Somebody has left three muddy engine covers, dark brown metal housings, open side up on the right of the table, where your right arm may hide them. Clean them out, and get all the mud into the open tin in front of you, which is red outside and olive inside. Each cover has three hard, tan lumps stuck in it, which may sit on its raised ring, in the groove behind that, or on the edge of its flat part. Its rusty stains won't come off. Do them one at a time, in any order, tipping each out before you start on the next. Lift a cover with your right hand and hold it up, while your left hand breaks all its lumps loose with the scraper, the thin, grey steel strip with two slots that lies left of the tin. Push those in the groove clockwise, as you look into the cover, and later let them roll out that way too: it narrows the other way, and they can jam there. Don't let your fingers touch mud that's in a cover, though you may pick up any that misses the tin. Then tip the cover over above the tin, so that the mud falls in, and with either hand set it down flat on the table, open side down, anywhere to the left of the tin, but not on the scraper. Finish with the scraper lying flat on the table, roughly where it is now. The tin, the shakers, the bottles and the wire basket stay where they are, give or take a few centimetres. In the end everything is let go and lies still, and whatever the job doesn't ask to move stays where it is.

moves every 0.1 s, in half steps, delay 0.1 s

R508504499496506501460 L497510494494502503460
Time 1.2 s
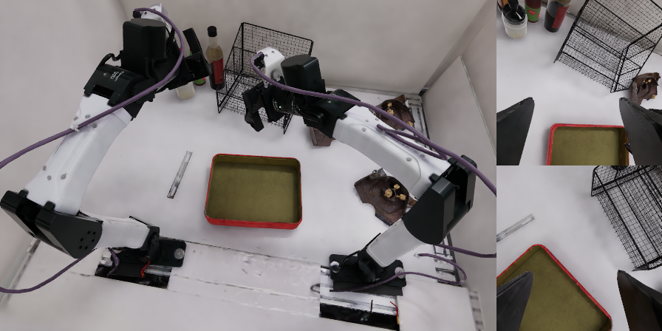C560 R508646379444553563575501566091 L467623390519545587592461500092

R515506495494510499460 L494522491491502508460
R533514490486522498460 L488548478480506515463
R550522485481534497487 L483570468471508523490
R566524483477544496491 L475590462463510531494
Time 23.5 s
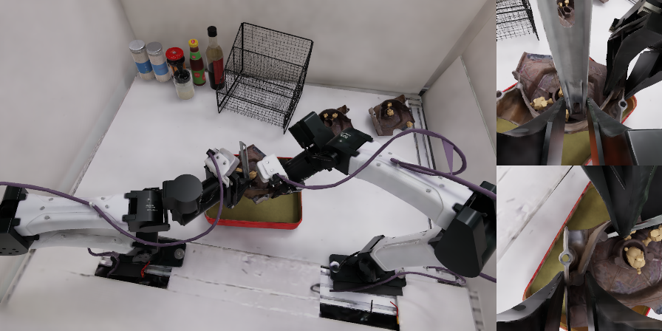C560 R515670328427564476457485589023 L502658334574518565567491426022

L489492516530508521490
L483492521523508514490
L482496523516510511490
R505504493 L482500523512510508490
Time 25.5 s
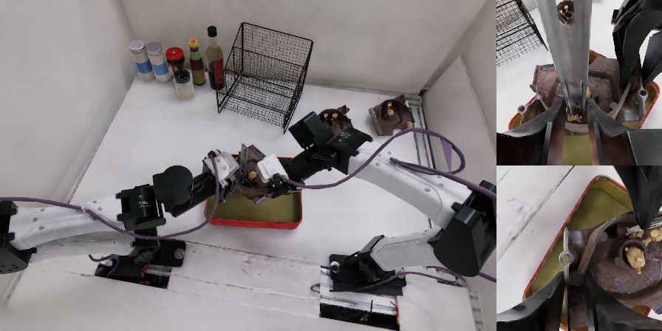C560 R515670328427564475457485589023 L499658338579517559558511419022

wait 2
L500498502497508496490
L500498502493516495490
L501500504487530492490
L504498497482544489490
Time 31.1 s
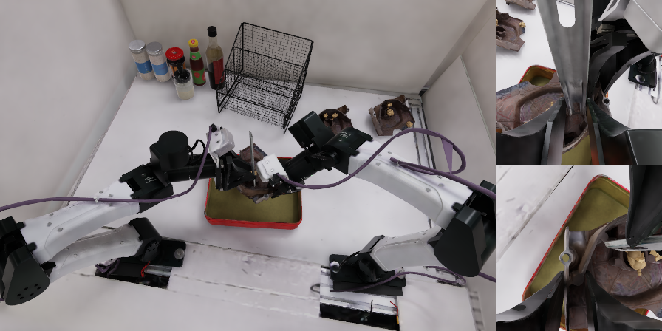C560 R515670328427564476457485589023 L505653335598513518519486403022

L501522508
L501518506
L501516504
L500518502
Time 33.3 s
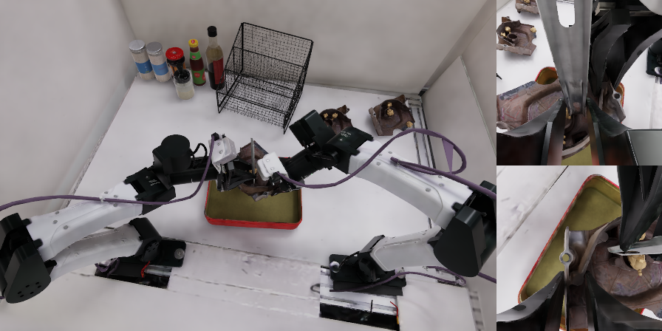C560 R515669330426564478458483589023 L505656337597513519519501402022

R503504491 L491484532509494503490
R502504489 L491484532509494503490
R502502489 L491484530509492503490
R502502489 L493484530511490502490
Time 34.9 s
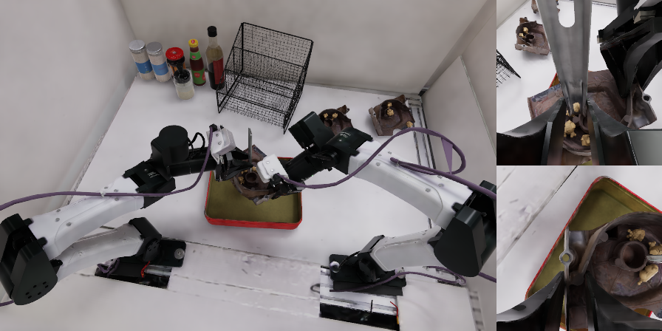C560 R515669328427564475456486589023 L504654344596514524524506403022

R501502504 L503500491
R502504502 L501500494
R502504502
R502504502
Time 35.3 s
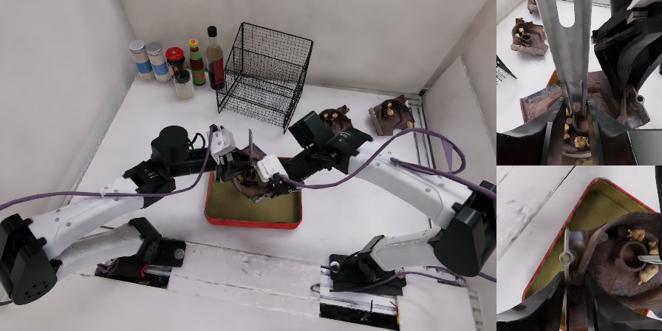C560 R515669328427563475457484589023 L504654343596514523522505403022

R502504502
R502504502
R502504502
R502504500 L500504502
R502504500
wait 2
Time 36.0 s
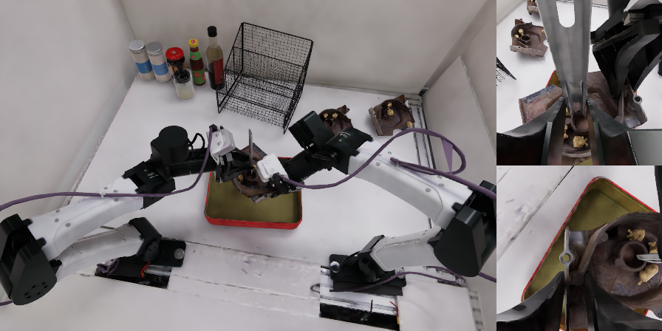C560 R515669328427564476457484589023 L504654342597513522522504403022

hold
hold
hold
hold
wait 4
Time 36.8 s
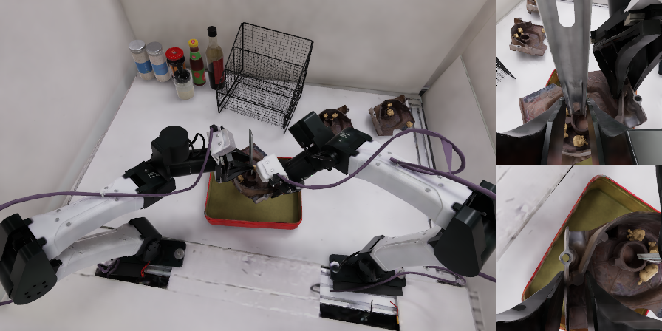C560 R515670328427564476457484589023 L504654343597514522522504403022

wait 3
L498488502498500498490
L497478505494500499490
L485462509486498502490
L476444512478494504490
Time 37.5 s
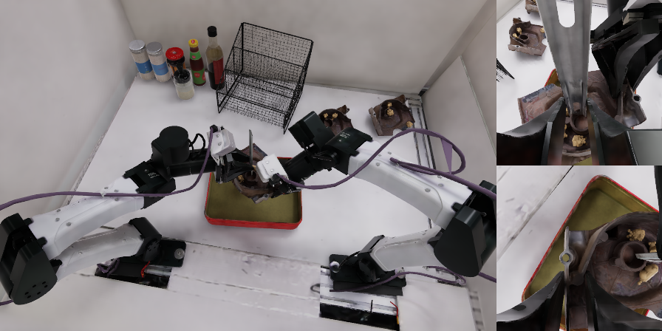C560 R515670328427564476457484589023 L504654342597514521521503402022

L457434519469484511490
L440440516465478520490
L427470510458474529490
L418496506453472534490
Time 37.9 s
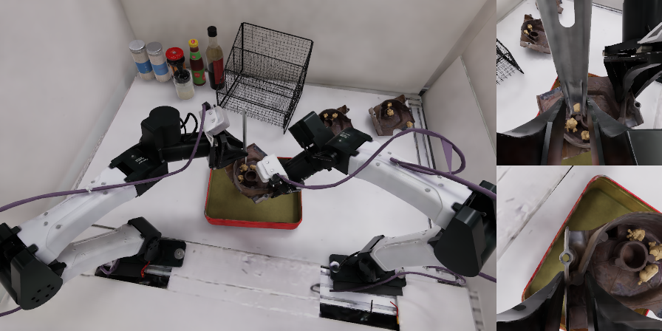C560 R515670328427564476457484589023 L499644347594519528529496404022

R493498493496504503490 L415532500450470539490
R485498484491508508490 L413556499448468541490
R469498471485518517490 L415572498450468543490
R450490458478524524490 L413576499452466543490
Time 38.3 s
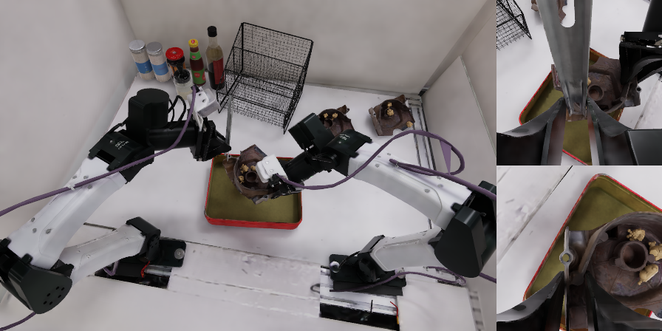C560 R515671328426563476459486590023 L489644349586538534543483412022

R432480449475528533490 L413570499456466542490
R421470451472532539490 L413564499460468541490
R416464457471536543490 L411558499462470541490
R412462462471540545490 L411558499462470541490
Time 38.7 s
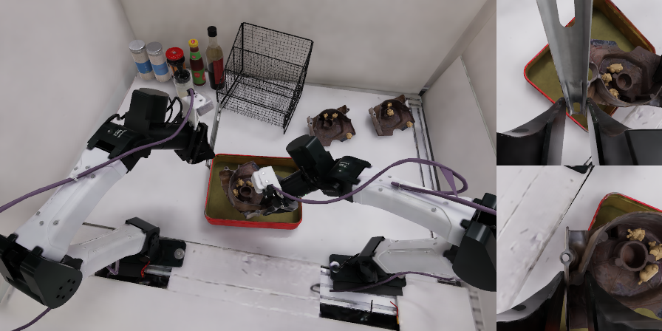C560 R509674317419554477470495595023 L478655351571560537561474425022

R412456472473542545490 L413558499462472541490
R413448478475544547490 L414558496463474543490
R423438499480548548490 L416560496463474543490
R429432514482548550490 L416560498463474543490
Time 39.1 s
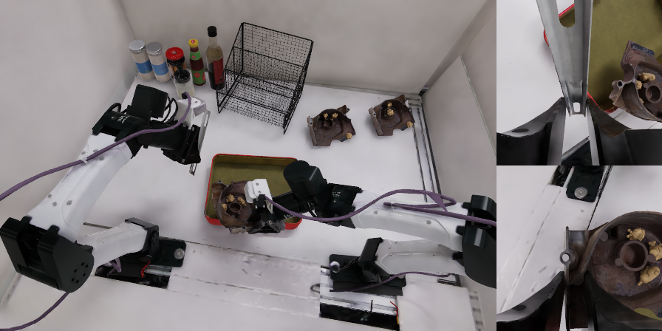C560 R500676307410540483484508598023 L467666353553578533575474439022

R441430532484550547490 L418562498461476543490
R448432541486548547490 L419560499461476543490
R455434544485548545490 L421560499460478541490
R458434542485546545490 L420558497460478541490
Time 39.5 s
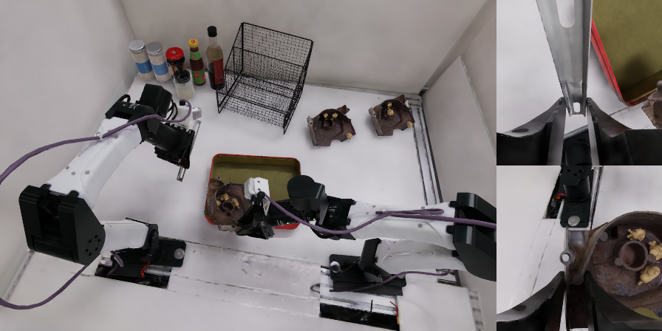C560 R494674307404527497501516599023 L458678355534592521586478454022

R460434541485544545490 L430560496460480541490
R462430541487544545490 L440562492458480542490
R469430544485544545490 L456566489458482542490
R473426545483544545490 L465570488458480542490
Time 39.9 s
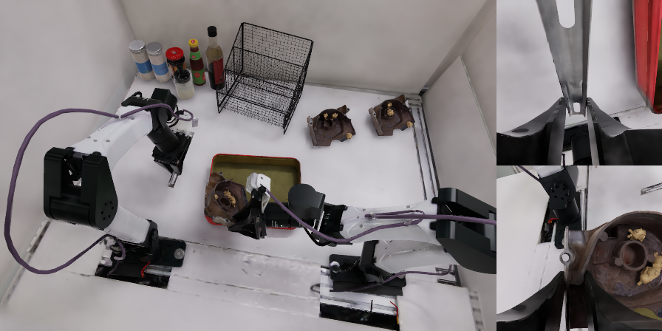C560 R489672310402517511515524596023 L450690356517599504592486465022

R482424550479542544490 L476564490466482536490
R487424555475540543490 L483558495473486531490
R493422556472538541490 L488542500485490521490
R495424556470536541490 L490534500492494515490
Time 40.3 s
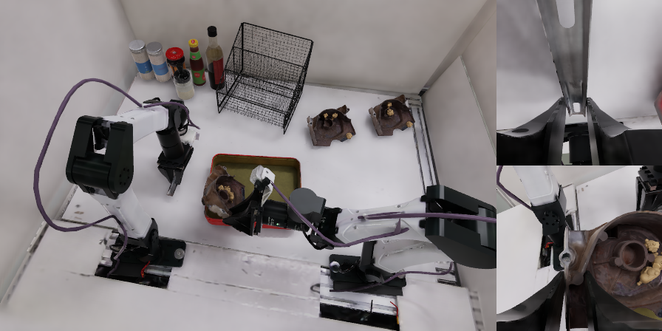C560 R487668314403508524526536590023 L447703355503599486596494473022

R496426558468536540490 L489520498496496511490
R496424558468534540490 L490514489495498509490
R498422561467534542490 L489506482491498510490
R501418565467532544490 L488502476489498510490
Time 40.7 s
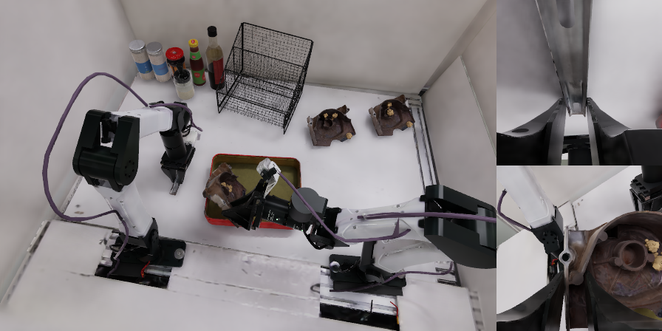C560 R487665318406505535532551580023 L448708358502599489597496475022

R509414567464526549490 L488496476489498510490
R516412568462520551490 L487496474488500510490
R522410569462514553490 L487496474488500510490
R526410560463508555490 L487496474488500510490
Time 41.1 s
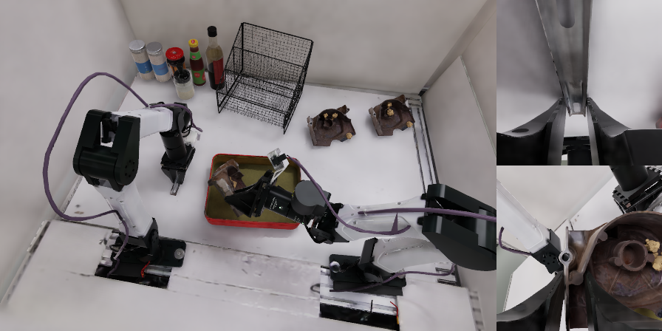C560 R490662326411503546535568564023 L448708358501599489597496476022

R524412549465502555490 L488496476489500508490
R524416536469500554490 L488496478489500506490
R519422527474498549490 L491496481490500504490
R518430521479498542490 L494496487494500503490
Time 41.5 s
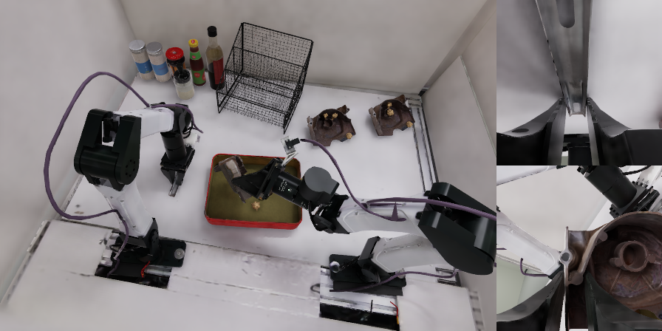C560 R494657335413498549525584548023 L447708357498599486597498475022

R515440518482498538490 L497496492
R515448518485500533490
R515450518489500530490
R513454518491502528490
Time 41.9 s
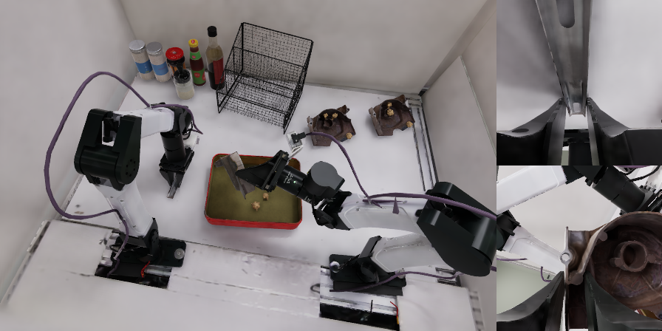C560 R496653337413494549516591539023 L446708355497599484597499475022

R513458518490502526490
R513460518490502526490
R511462516494502523490
R508464513497504521490
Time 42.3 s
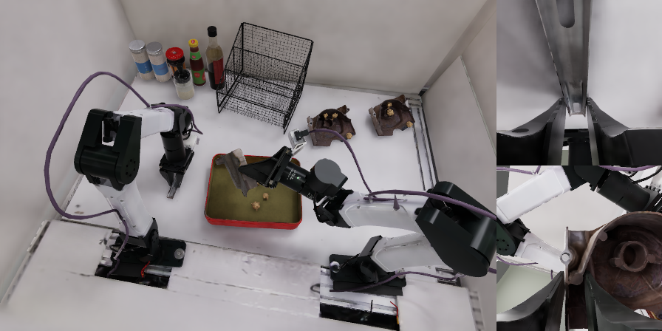C560 R497652339413492549510594533023 L446708355497599484597499475022

R506466509501504518490
R503468508503504516490
R504468510503506516490 L503498504
R504470510502506514490
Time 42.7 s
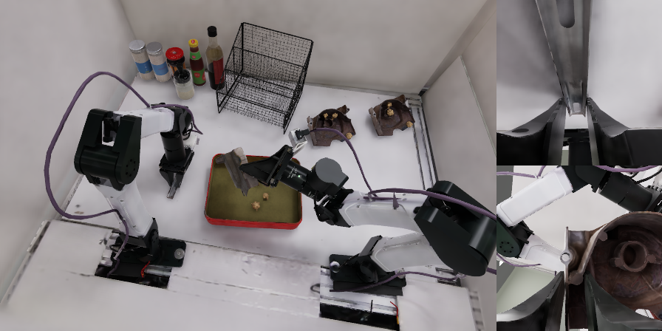C560 R498651339413491548508594532022 L446708355497599484597499475022

R504470510504506513490
R505474507504504512490
R503478508504504510490
R503486506503504506490
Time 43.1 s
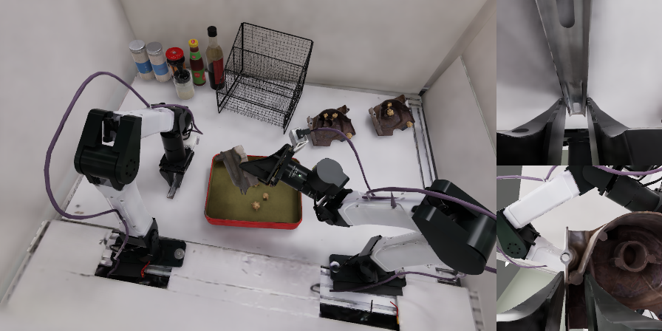C560 R498649339414487549504595532022 L446708355497599484597499476022

R503492506
R501498506
hold
hold
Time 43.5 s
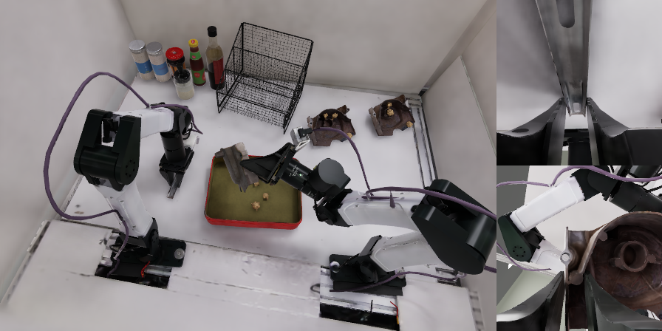C560 R498647340415485550503594533022 L446708355497599484597499476022

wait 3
L500500502500500500524
L500500502500500500524
L500500502500500500522
hold
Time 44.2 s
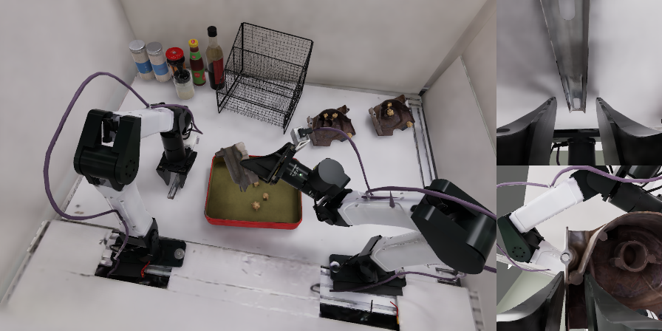C560 R498647340415485550503594533022 L446708355497599484597499476043

hold
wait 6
R506492501498498500490 L500490502
R513484504496498503490 L500480502502498498500
R528466508493494509490 L500458502507494495506
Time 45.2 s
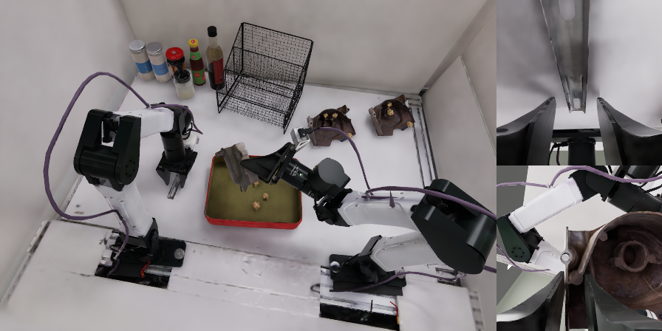C560 R499648341415486550504595532022 L446707355497599484597499476044

R542442507490490516490 L500434500512490490506
R550424506488486522490 L502414498521480482505
R551416502486484525490 L502404498527474477500
R537428494487482520490 L501406496530470471500
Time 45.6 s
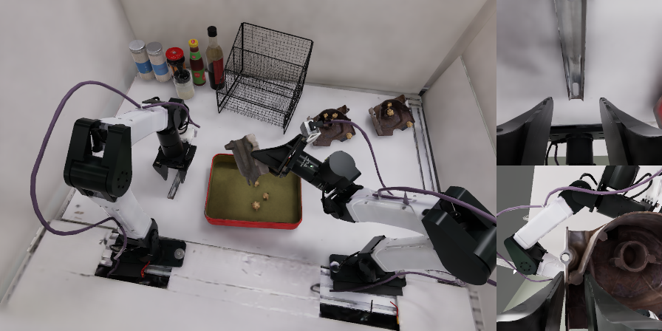C560 R506643345416484552500596528022 L447699356502600494598497479050

R525442490489482516490 L505410493527468467500
R510464486489484510490 L514416489526470463500
R502476488491488508490 L524420484524472460500
R500482488495492505490 L539424479525474455500
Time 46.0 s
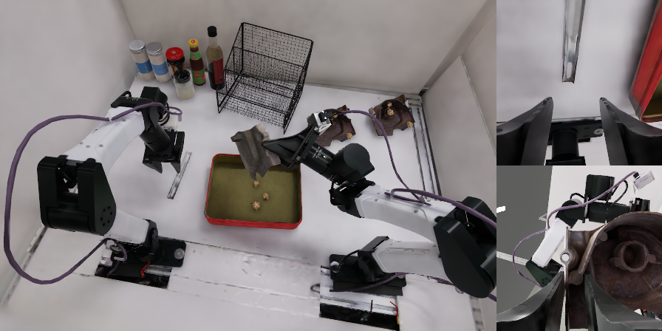C560 R510637346415481548492597524022 L446685356515598513599486492050

R500480490497494505490 L549426476525476453500
R501480492499496504490 L556430472522478452500
R501480494499496506490 L559434468518478448500
R501480496 L560438470515482447500
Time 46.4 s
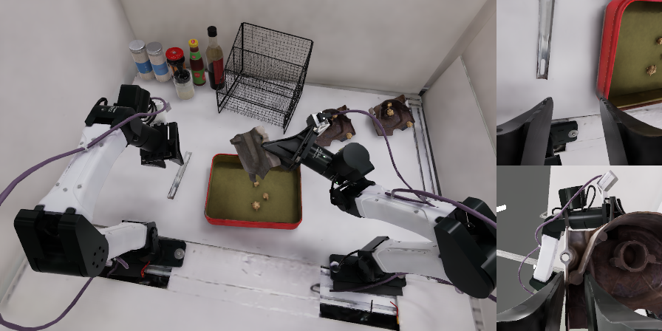C560 R510637345413482547491597522022 L452671353532589533594467498050

R502484498 L562436471515484445500
R502490498 L563432475517488442500
R502492498 L566428481518490440500
R500496500 L550448494513494455500
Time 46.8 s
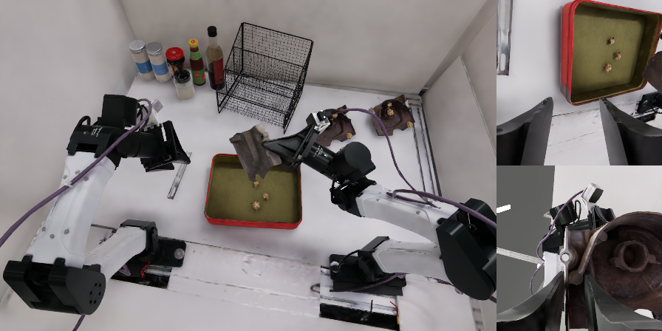C560 R510635344413480546489597521022 L459660347548575545584446501050

R500496500 L552444495513496455500
L554438497514500453500
L547452500511502460500
L550442498513504457500
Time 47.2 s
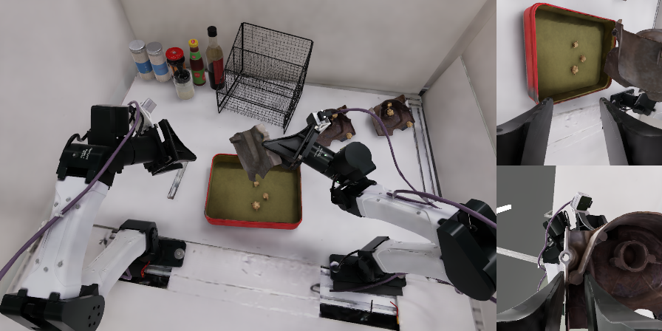C560 R510635344413480546489597521022 L465651344560561552572430499050

L554432495517506455500
L548440498516506461500
L552446505515508459500
L551452516513508459500
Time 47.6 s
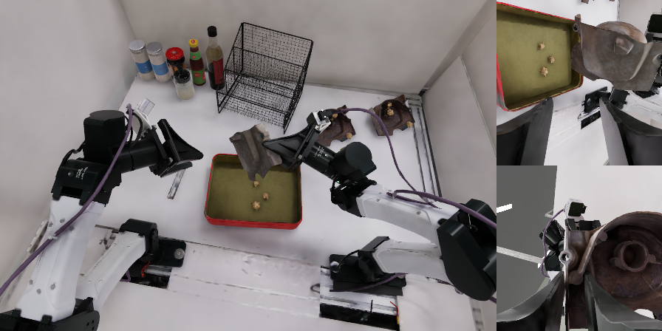C560 R510634344413479546488597522022 L471643341570545555558419493050

L552458518516510461500
L548462520516510465500
L541464526517508469500
L537472528516506475500
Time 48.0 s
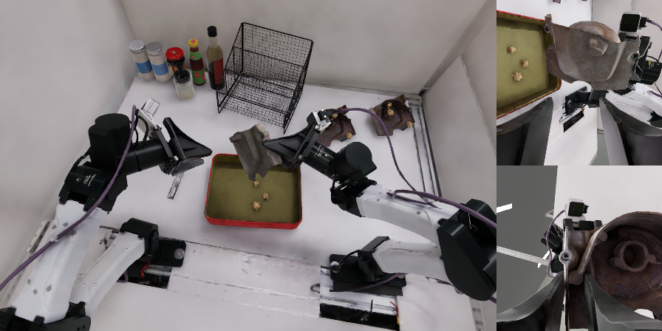C560 R510634344413479545488597522022 L477640341578532553544411489050

L531476527514506477500
L528478524515506481500
L524482524513504484500
L524488522512504486500
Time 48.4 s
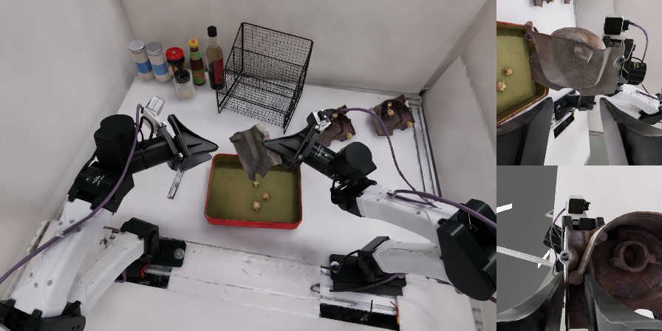C560 R510634344413479545488597522022 L481638343582523553535408485050

L524492522512504486500
L518494523511502490500
L512492520509502492500
L507490517509500494500
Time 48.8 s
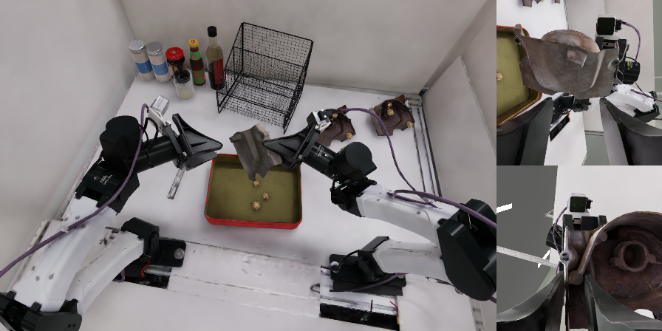C560 R510634344413479545488597522022 L484638344584518551530406483050

L505492515510500496500
L504494513508500497500
L504496513508500499500
L504498512506500499500
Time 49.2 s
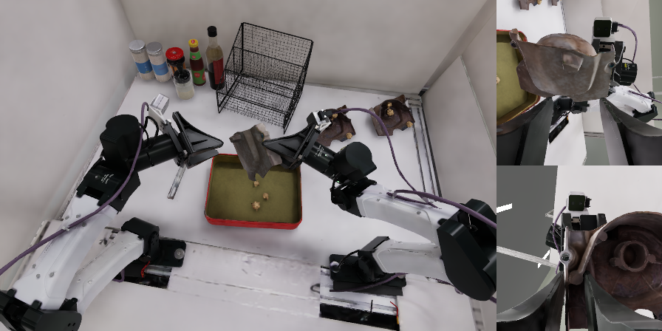C560 R510634344413479546488597522022 L484637345584516551529406482050

L503500508
L501500504
hold
hold
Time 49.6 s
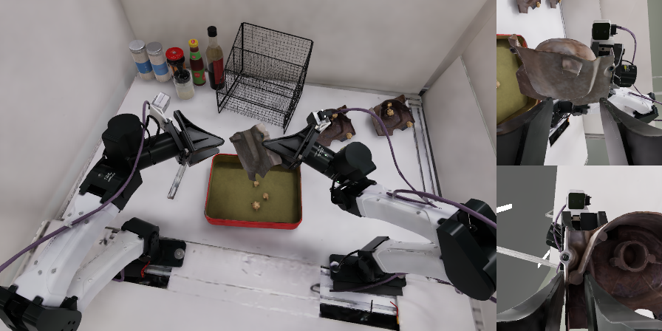C560 R510634344413479546488597522022 L485637346584515552529406480050

hold
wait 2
L507504505500502498500
L514508510
L525514518499502496500
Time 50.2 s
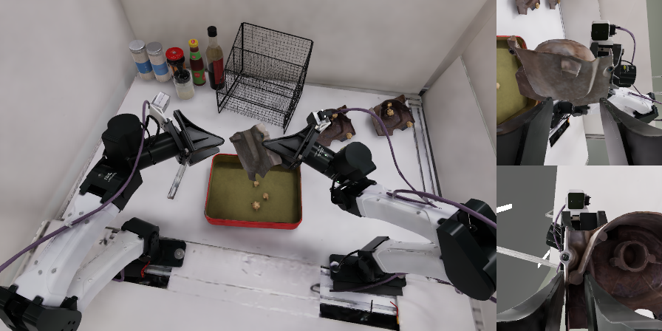C560 R510634344413479546488597522022 L485637346584514552528406480050

L532514523499504494500
L532508523499502492500
L526500524501498494500
L522490521503496493500
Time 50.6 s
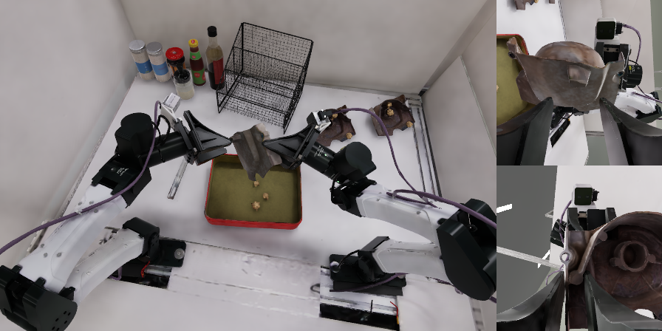C560 R510634344413479546488597522022 L489641349586515548527406480050

L519490517503496495500
L517490515503496495500
L515492516501496496500
L515494516499496496500
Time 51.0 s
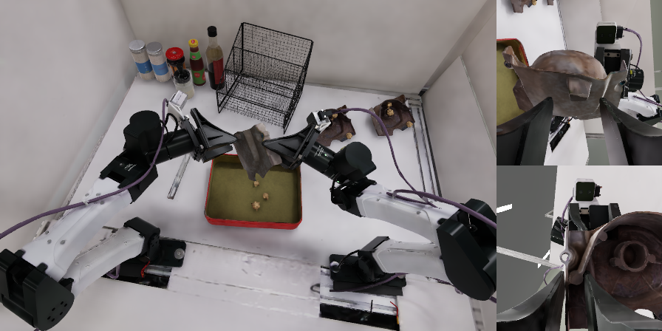C560 R510634344413479546488597522022 L492641351587514548527406479050

L515494516499494496500
L510494511499494496500
L508492509
L501492508
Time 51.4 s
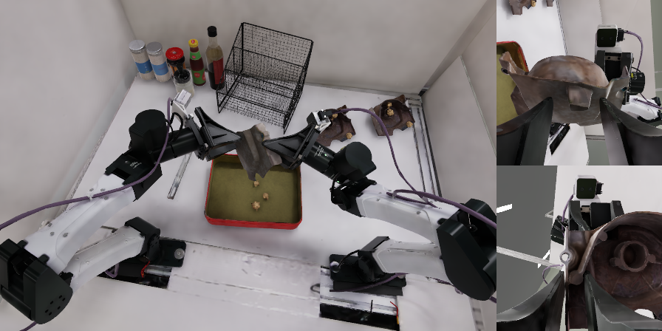C560 R510634344413479546488597522022 L494642352587513548526406479050

L501494506
L501496504
L501496504
L501498504
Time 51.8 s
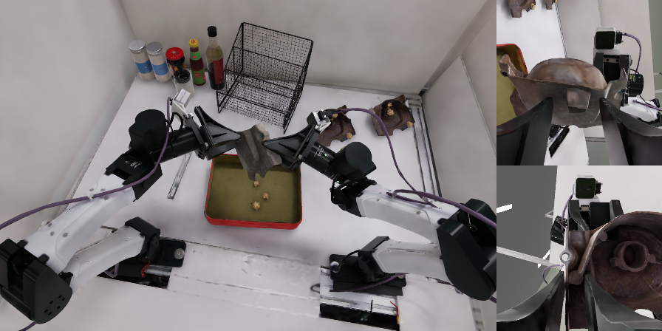C560 R510634344413479546488597522022 L494641353586513549526406479050

L502498502
hold
hold
hold
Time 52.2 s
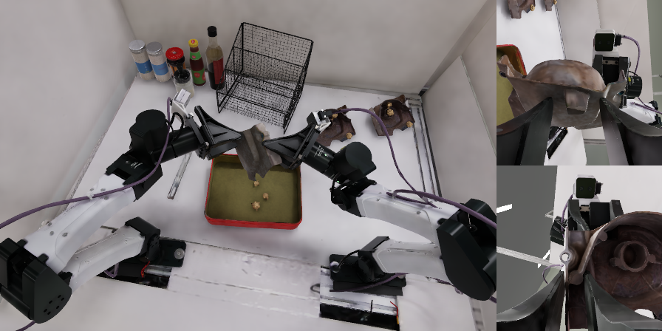C560 R510634344413479546488597522022 L495641353586513550525405480050

hold
L500500500500502500460
L500500500500502500460
L500498500500502500461
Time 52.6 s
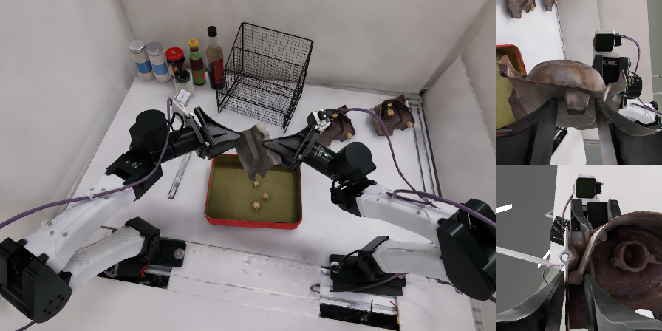C560 R510634344414479546488597522022 L495641353585513550525405480032

L500500498500502500477
L500500498500502500477
L500500498500502500477
hold
hold
hold
L501500496
L501500496
hold
L501500496
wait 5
R500502498500500500519
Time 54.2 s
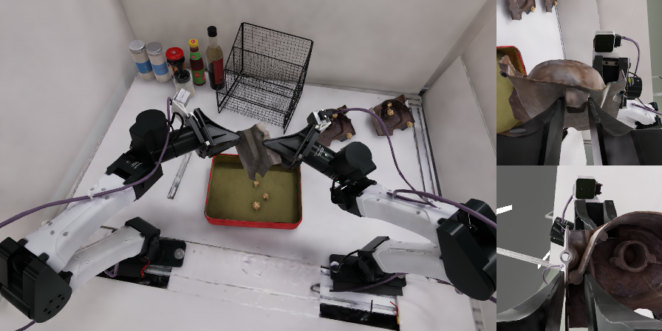C560 R510634345414479546488597522022 L495641353585512550525405480025

R500502498500500500519
R500502500500500500518
R500510502 L497494505
R501512504 L497494505
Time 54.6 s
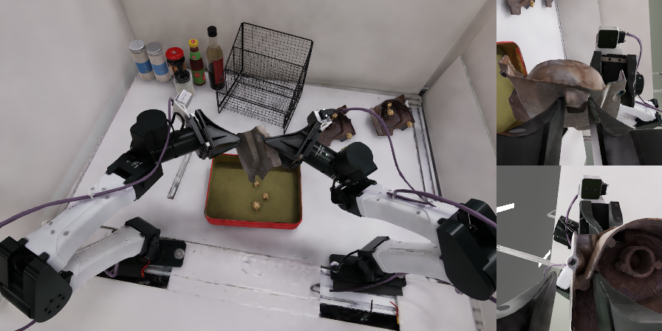C560 R510633344414477546487596524040 L495642353587513548525405481025

R498510502 L497494505
R498510502 L499494504
R500510502 L495494505
R503512506 L494494503
R516514511497504494500 L486496500501496504490
R527516516499506492500 L479496497499498506490
R551522528504516485500 L478506500497502519490
R568522533509522480500 L480512503493506530490
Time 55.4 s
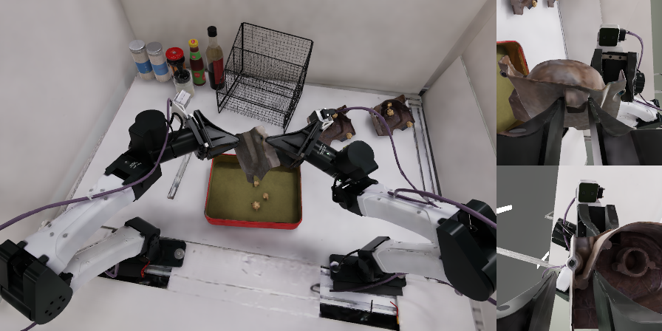C560 R512634346414479547489597523040 L493642352586515549527406481025

R577528536513528471500 L489520510491510542490
R573550538512530463500 L496524515488512549490
R560578545507532456500 L488528514491512552490
R551596552502532453500 L478534514491510554490
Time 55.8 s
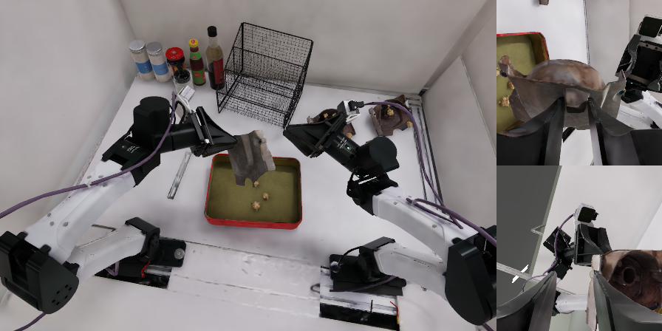C560 R525631353422479559502593536040 L492646355583534544544411486025

R542604554500530451500 L445534511497502553490
R540604556498530452500 L420530509503496552490
R532590547497526460500 L418522506505492544490
R532584545496524462500 L412516505505492540490
